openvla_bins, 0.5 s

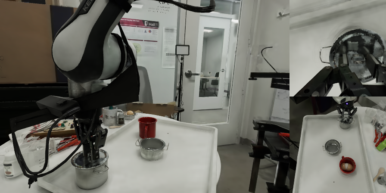R -152 164 451, -1 98 18, -77 -12 62, 37. Camera 331, 1 -98 -18

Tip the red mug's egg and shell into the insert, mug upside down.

136 95 131 139 121 125 117
